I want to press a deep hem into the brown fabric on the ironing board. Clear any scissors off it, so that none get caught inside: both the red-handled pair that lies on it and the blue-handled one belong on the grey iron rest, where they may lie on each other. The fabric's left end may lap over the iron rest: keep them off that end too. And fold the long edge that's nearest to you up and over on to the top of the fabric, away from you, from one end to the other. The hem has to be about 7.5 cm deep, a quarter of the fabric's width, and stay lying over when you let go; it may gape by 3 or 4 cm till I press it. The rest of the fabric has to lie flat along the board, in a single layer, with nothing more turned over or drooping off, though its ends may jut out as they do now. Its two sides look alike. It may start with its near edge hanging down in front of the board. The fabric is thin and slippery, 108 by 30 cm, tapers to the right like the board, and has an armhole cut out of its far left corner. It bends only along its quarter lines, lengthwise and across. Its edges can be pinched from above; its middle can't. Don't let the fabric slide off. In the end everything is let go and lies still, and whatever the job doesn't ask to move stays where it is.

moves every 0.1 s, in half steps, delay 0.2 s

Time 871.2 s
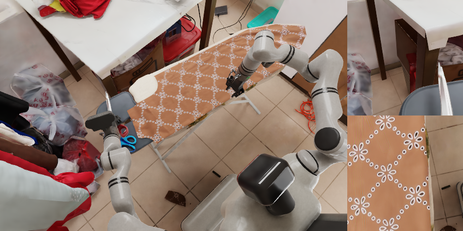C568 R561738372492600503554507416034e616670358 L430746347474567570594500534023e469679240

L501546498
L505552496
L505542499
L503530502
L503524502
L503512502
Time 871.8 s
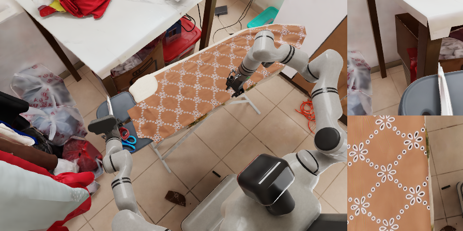C568 R561738372492600503554507416034e616670358 L430755346474567570594500534023e471684241

L502504501
L500502500500502500515
L500502500500502500515
L501502498499498497513
L502504497
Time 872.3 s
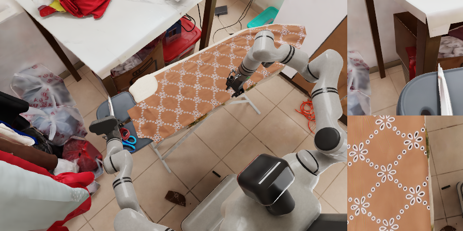C568 R561738372492600503554507416034e616670358 L430757347475566570594500534029e472686242

hold
hold
hold
L501482498
L502466497
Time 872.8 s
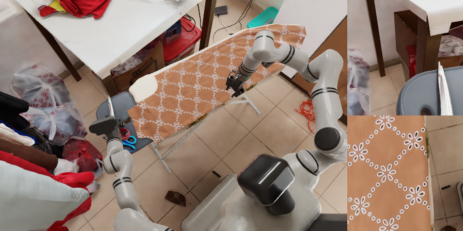C568 R561738372492600503554507416034e616670358 L430757347475567570594500534037e471685241

L503440476
L508424456
L500440434500500504525
L499466425499500506525e480482418
L501488428498498503516e489496428
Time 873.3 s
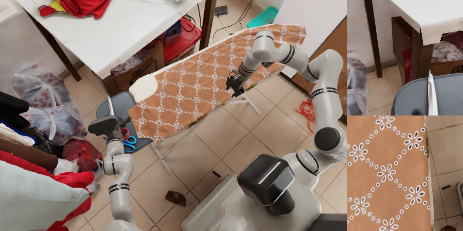C568 R561738372492600503554507416034e616670358 L435745342476567571594498534041e467677233

L505488430
L508484428
L506482436
L505482433
L510484433
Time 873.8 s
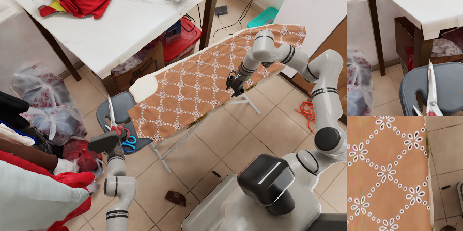C568 R561738372492600503554507416034e616670358 L438740326475566571594499534061e464673215

L506486436
L500492461
L500492469e507500469
L506490471e510502468
L506496466
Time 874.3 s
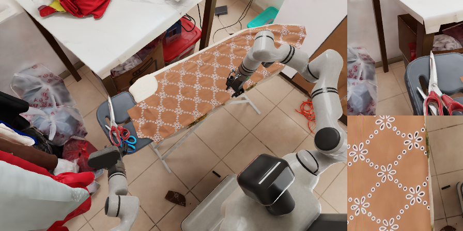C568 R561738372492600503554507416034e616670358 L440736313475566570594500534061e465668203

L503498472
L502494480
L503494483
L502494485
L502496485
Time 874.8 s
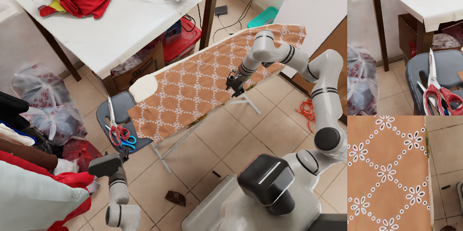C568 R561738372492600503554507416034e616670358 L442735307475567570594500534061e467667197

L504496486
L503496488
L501498494
hold
hold
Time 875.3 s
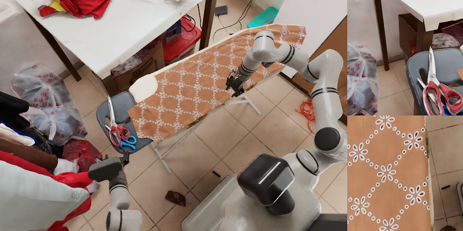C568 R561738372492600503554507416034e616670358 L443734304475567570594500534061e468665194

hold
R499530502491498495500
R498560503485498491500
R491572499482498491500
R489572498482498491500
R492560498490500494500
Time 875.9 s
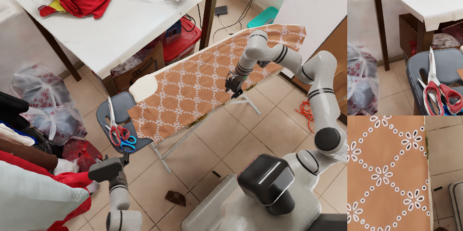C568 R561746373497600496555498416034e612673358 L443734303475567570594500534061e468665194

R491546495
R493532496
R499528497
R498522499
R500520500
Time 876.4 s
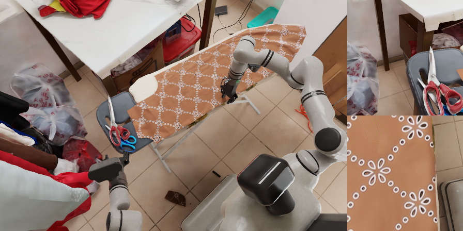C568 R560758373500599490555492417034e606678357 L443734303475567570594500534061e468665194

R500512500500500500466
R500506500500500500466
R505504496498500499478
R501502498498500499492
R501502498498500499492
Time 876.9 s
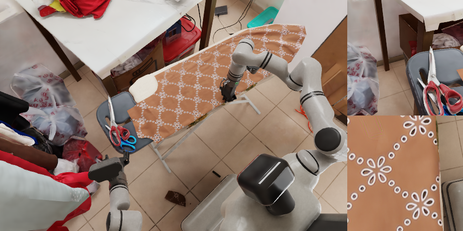C568 R560760373500600490555492417009e606680357 L443734303475567570594500534061e468665194

R499500497500498500492
R500488500
R502476501
R501464505
R499460506
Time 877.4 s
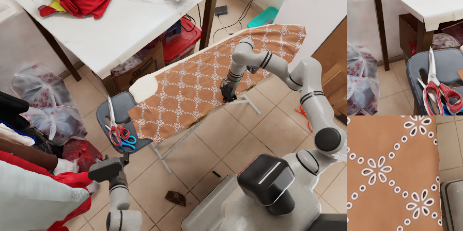C568 R560759373500599489555491417009e606679357 L443734303475567570594500534061e468665194

R497458510
R494458513
R494474510
R495490504
hold
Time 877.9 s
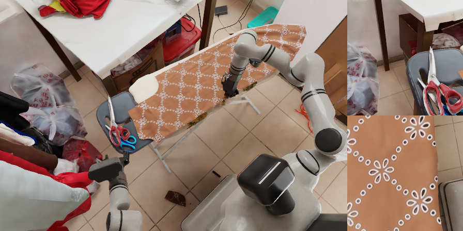C568 R560750375500599490555491417009e605675358 L443734303475567570594500534061e468665194

hold
R492476514508500507492
R483454527518502513492
R478454545523502516492
R474466554522502513492
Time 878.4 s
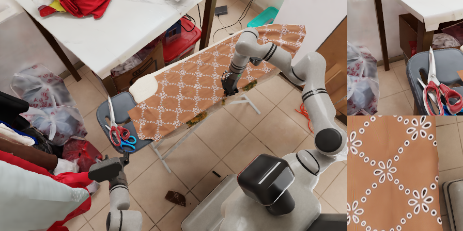C568 R558747376497600493555496417009e606673358 L443734303475567570594500534061e468665194

R471482560522504513492
R464490560524502514492
R465506558522502513492
R466518557521502515492
R471534544516502512492
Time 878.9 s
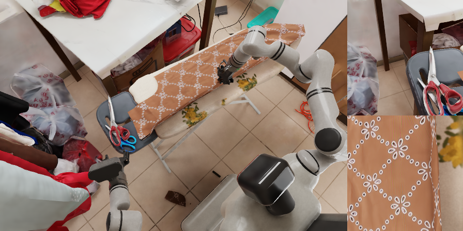C568 R550741390484598514553520418009e610672359 L443734303475567570594500534061e468665194

R478540533512502507492
R485532521509500505492
R489528514
R493528512
R494526510
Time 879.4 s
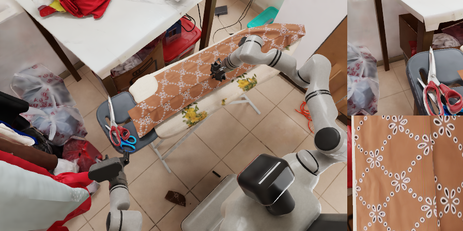C568 R544747399476594526550534421009e611677358 L443734303475567570594500534061e468665194

R494516506
R493512503
R493512503
R496512502
R496512502
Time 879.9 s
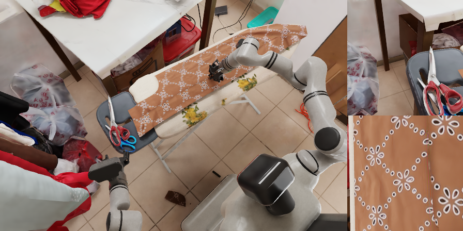C568 R543752401476594526550534420009e610680357 L443734303475567570594500534061e468665194

R496512502e490514497
R498512503
R499512502
R500508500
hold
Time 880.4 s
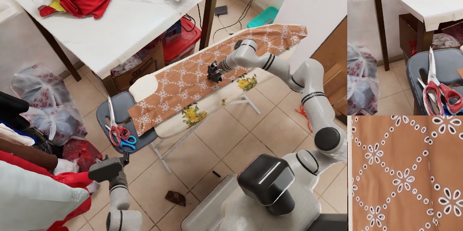C568 R541755401476594526550535421009e608682357 L443734303475567570594500534061e468665194

hold
hold
R502502501498500499517
R502502501498500499518
R500498500500500500514
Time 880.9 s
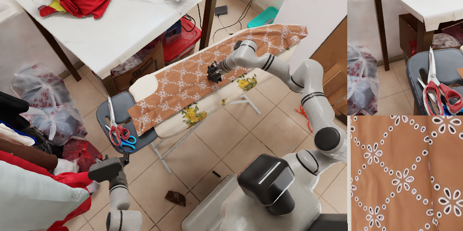C568 R542756401476594526550534421010e608682356 L443734303475567570594500534061e468665194

R498498499
hold
hold
hold
R504476498
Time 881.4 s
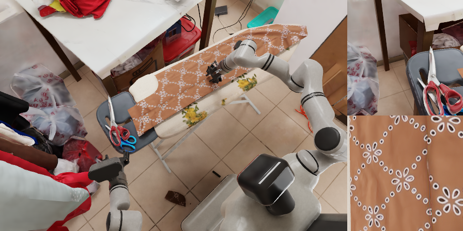C568 R541756401476594525550534421025e608682356 L443734303475567570594500534061e468665194

R508452495
R507436492502500501506
R511438490502500501506
R513438487500500500515
R516438484500500500512
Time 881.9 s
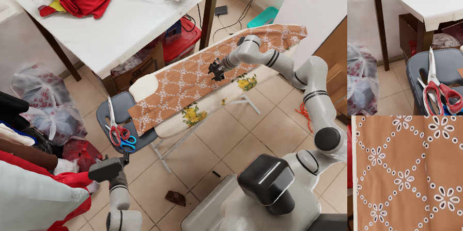C568 R543747400477594525550534420028e610678357 L443734303475567570594500534061e468665194

R516438482502500501518
R518440483502500501512
R520442482501500498517
R519440481501500498512
R507462488500500500507
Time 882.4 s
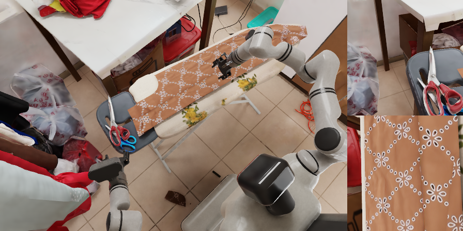C568 R547732395477594525550534420053e614671359 L443734303475567570594500534061e468665194

R501486498e497502501
Re496508500
hold
hold
hold
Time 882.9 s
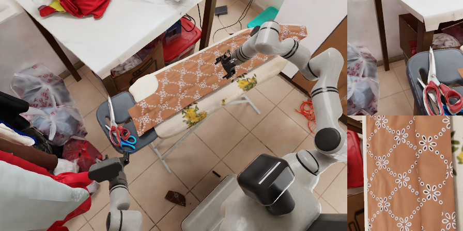C568 R549726393477594525550534420061e615668359 L443734303475567570594500534061e468665194

hold
hold
hold
hold
hold
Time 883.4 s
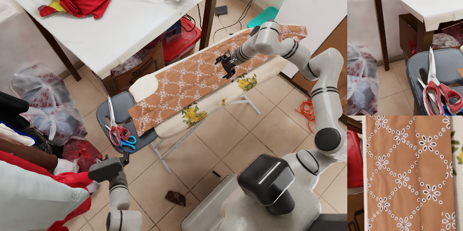C568 R549726393477594525550534420061e615668359 L443734303475567570594500534061e468665194

hold
hold
hold
hold
hold
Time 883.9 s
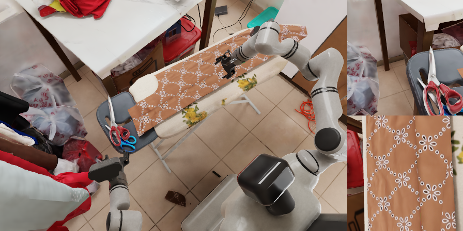C568 R549726393477594525550534420061e615668359 L443734303475567570594500534061e468665194

hold
hold
hold
hold
hold
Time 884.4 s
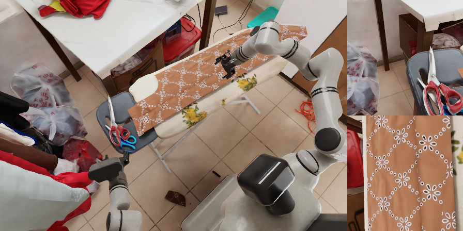C568 R549726393477594525550534420061e615668359 L443734303475567570594500534061e468665194

done
